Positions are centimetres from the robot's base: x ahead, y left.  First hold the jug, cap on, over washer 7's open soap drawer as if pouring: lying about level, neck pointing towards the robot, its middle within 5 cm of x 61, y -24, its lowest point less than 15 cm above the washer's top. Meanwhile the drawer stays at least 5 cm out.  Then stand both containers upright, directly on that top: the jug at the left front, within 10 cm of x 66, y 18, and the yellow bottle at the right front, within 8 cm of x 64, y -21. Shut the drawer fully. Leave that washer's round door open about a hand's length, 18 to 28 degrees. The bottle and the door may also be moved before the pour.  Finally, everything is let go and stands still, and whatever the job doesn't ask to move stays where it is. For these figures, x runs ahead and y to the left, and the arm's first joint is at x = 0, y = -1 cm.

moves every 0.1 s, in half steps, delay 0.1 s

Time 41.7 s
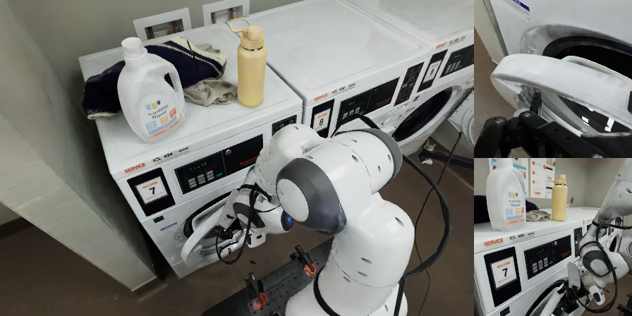C553 R488744356440573532539493592089e545590307

R578566394475490486500
R584566392475488484500
R587564391474488482500
R580562400475492484500
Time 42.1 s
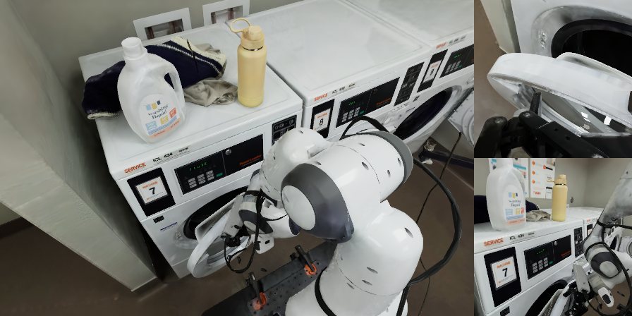C553 R493744350441575528534492594089e546588303

R578560405475492484500
R575558410475492486500
R571556414475494486500
R561554424476496488500
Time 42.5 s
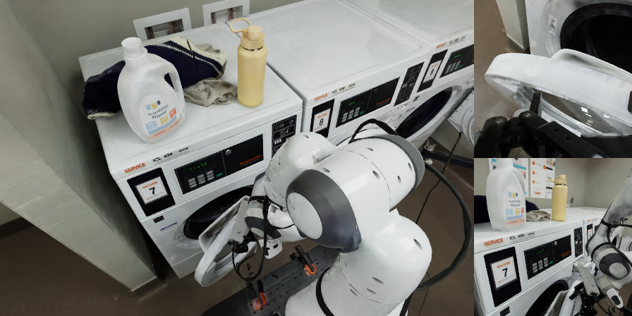C553 R499744344442578525530492595089e547586300

R558554427478496487500
R553554431479496489500
R552554434479496489500
R550554434479496489500
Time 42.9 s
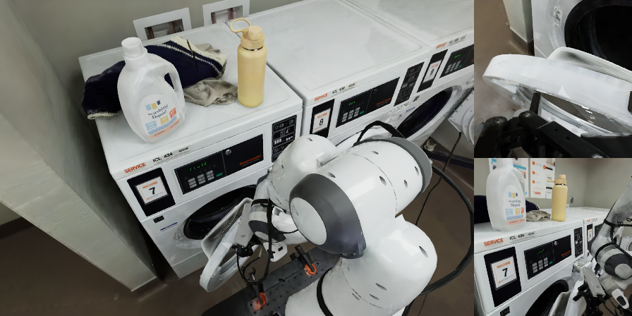C553 R502744341444579523528492596089e548585298

R547554438479498489500
R547552438479498489500
R547552438477496489500
R544552441478498491500
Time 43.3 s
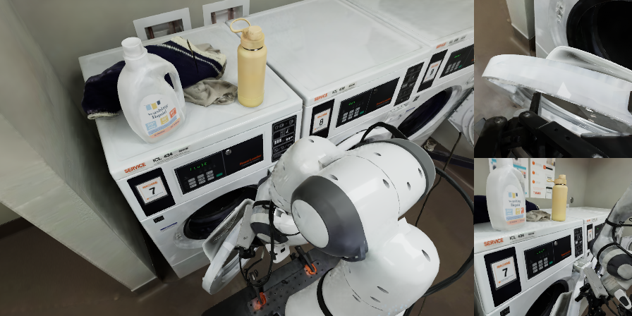C553 R504744339444580522526492596089e548585296

R540552442478498491500
R537550446479500491500
R536550446479500491500
R500500500500500500500
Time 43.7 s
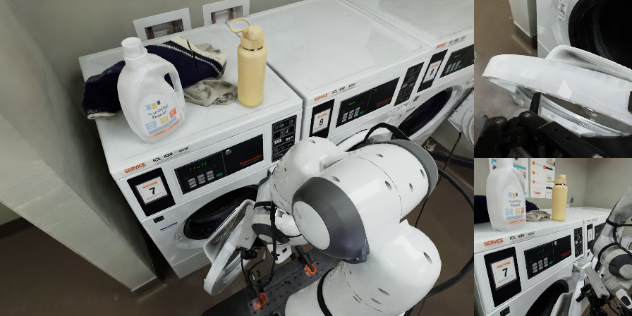C553 R505744339445581521526492596089e549584296

hold
R500498500
hold
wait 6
R499484498
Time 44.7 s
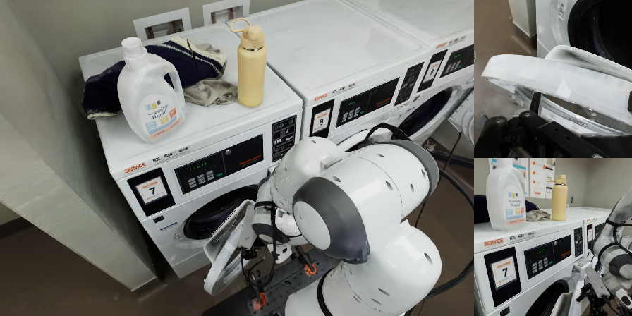C553 R505744339445581521526492596088e549584295

R502470499
R512446508
R523426517498500501500
R553418538500506500500
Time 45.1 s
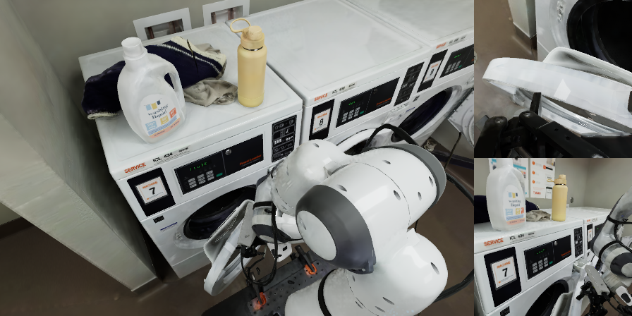C553 R505741340445581521527493596088e550583291

R575418553501514502500
R607436571501524502500
R629456584500532504500
R642482588498538505500
